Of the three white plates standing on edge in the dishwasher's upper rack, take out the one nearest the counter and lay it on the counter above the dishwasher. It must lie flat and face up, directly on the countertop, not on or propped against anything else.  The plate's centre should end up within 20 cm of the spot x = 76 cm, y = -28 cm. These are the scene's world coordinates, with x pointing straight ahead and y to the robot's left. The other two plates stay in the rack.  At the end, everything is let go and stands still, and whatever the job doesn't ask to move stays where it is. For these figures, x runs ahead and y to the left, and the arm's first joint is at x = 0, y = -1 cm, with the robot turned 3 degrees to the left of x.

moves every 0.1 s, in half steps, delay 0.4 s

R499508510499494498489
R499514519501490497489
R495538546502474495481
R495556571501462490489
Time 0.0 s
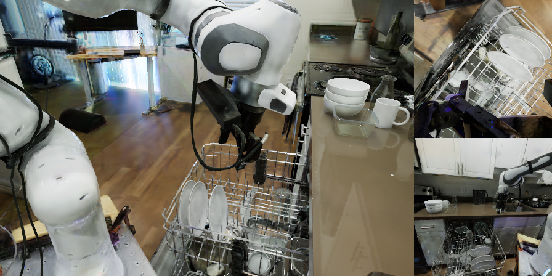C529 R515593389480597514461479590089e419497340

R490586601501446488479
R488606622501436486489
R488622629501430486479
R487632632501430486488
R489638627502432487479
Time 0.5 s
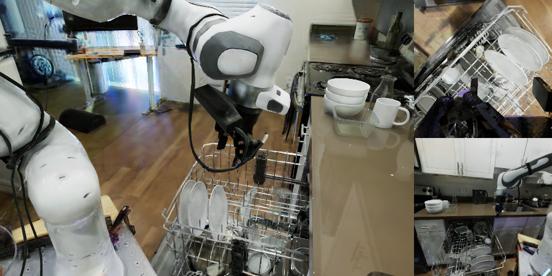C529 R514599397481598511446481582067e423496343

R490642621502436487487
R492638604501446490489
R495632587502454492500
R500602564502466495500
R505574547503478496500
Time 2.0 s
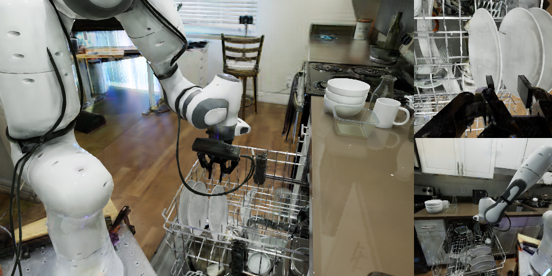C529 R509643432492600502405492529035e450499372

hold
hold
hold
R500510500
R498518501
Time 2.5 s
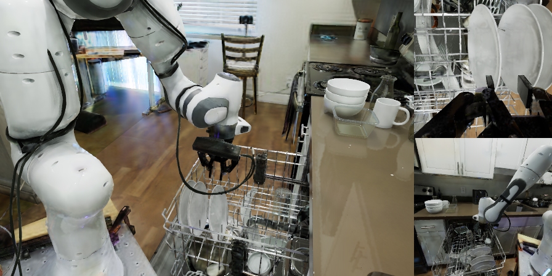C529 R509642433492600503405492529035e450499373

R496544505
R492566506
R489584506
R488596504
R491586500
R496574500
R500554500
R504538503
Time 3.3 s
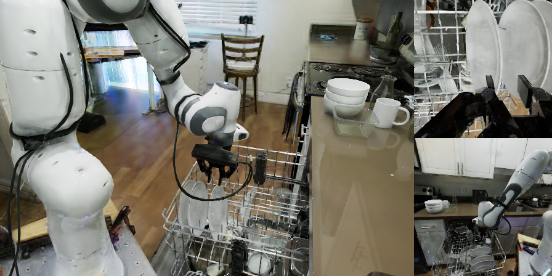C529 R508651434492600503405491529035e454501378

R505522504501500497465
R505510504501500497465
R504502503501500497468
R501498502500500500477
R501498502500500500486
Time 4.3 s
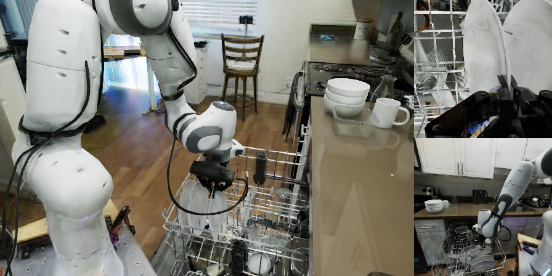C529 R507664434492600502405492529007e460506386

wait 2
R500486500
R498474501
R495442503
R490408503
R486370503500500496493
R481346499498502492493
R478342493495502487493
R476348485495502482493
R480382479496502484493
R484412475496504484493
R483450473495504491493
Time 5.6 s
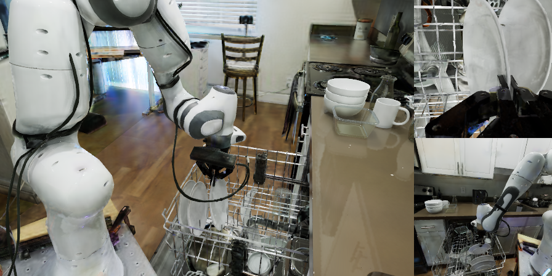C529 R507650438493600502404493528007e454502379

R482474475495502496493
R482488480
R486492483
R487490484
R488490486
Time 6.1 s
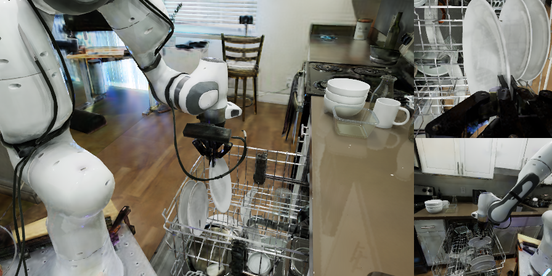C529 R506633438501600501404501529007e443496367

R489488488
R491488491
R494492494
R498496496
hold
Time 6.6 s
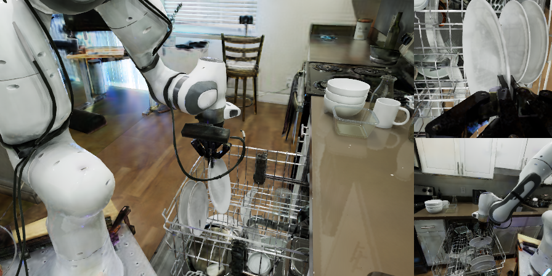C529 R505633436501600500404501529007e442496365

hold
R501504502
R502502504
R502502504
R502502504
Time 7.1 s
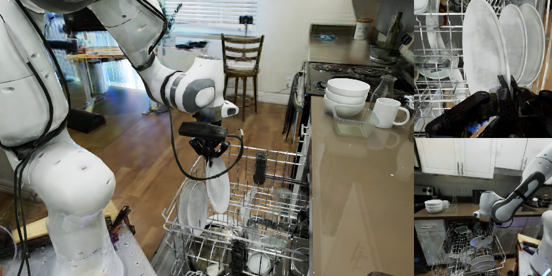C529 R504631435502600500404502529007e441496363

R504502503
R504502503
R504502503
R507494501498500492493
R512484501495500487493
R525458496490502469493
R534432495489502454493
R552406488485502438493
R565392477482502428493
R582392463481504422493
R597396457479504418493
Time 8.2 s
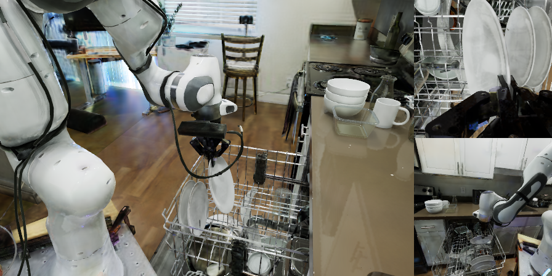C529 R507628434514599494405515529007e439495362

R618412450478504421493
R635424448478504421493
R651444446479502432493
R661464450481502440493
R668490453485502456493
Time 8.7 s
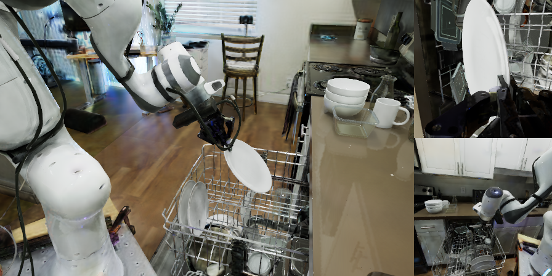C529 R524610429560578481426563524007e433495358

R672510457486502466493
R675526458490502478493
R677536457492502486493
R671556458494500492493
R665572461495500496493
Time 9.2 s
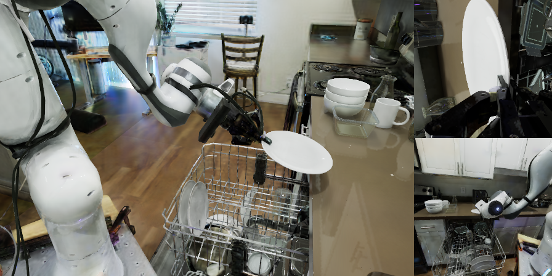C529 R553600416585545473458589517007e439496363

R630594476
R596608489
R556598504499496507493
R532582512499496507493
R517564514501496506493
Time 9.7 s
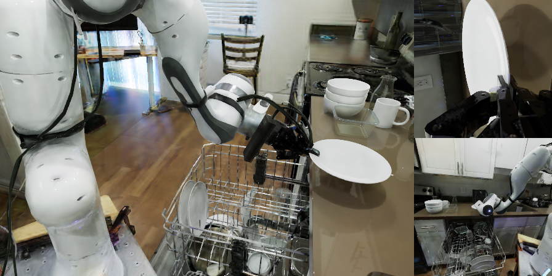C529 R581604406589536470467593514007e456500370

R507552510
R504538507
R502528504
R501522502
R498518501
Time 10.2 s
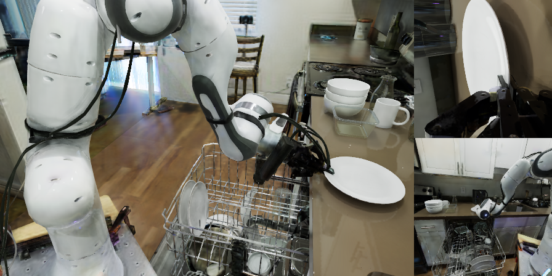C529 R591617405588536470467593514007e470507375

R498518501
R498518501
R498516501
R499514498
R499514498
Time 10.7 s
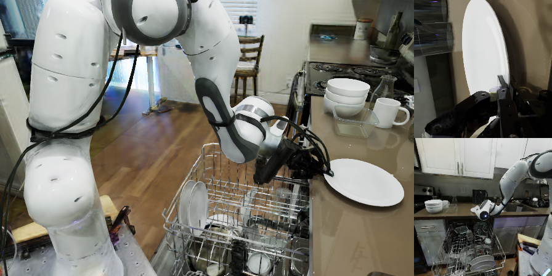C529 R591619405588536471466593514007e471508376

R499514498
R499514498
R499512498
R499512498
R499512498
R499512498
R499512498
R499512498
R499504498499500503514
R499496498499500503509
R496492500499500503511
R488494499
R472494504
R457492509
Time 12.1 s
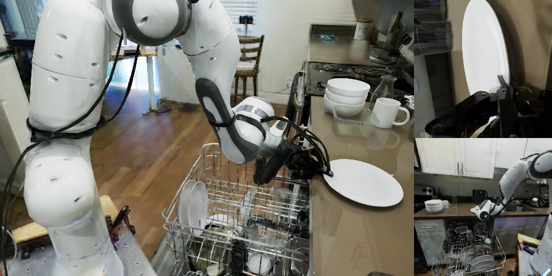C529 R591619406589536471466593514015e471508376

R434486517497500504510
R409478521497500504510
R388464524497502504540
R373456521497504504532
R377440512496506502540
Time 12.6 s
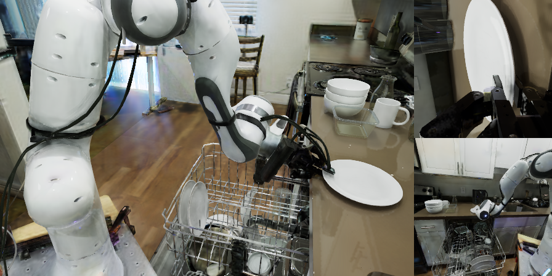C529 R591618407589536472466593514019e469507376

R386432504496506502540
R405438492496506502540
R422448485496506502533
R441466479494506501525
R454482477495506503516
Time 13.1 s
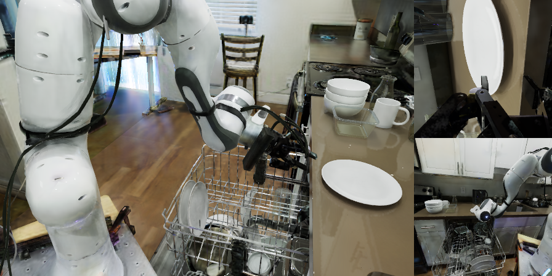C529 R576612416589538474465593514055e461503374

R464494479495506503508
R467498481496506502500
R470498482496506502500
R470496482496506502500
R475496486496506502500
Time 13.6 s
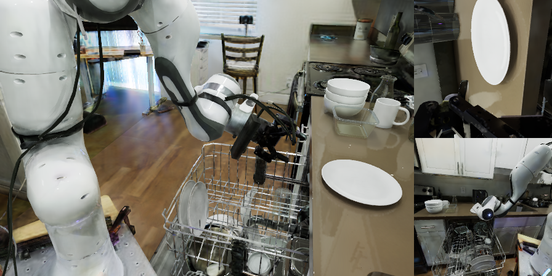C529 R570606416589537474465593514089e453499371

R481494490
R490494494
R496498497
hold
R503502501
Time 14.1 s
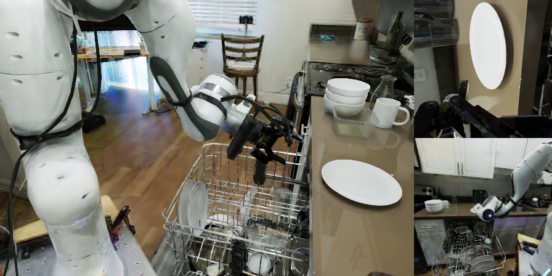C529 R567606414588538471465593513089e451499370

R504502503
R504502503
R504502503
R504502503
R504502503
R504502503
R504502503
R504502503
R504502503
R504502503
R504504503
R503504501
R503504501
R503504501
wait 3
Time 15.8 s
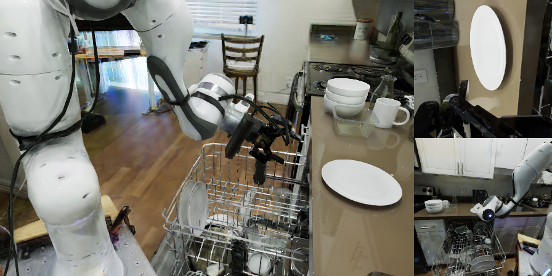C529 R566605414588538471465593513089e451498370

done
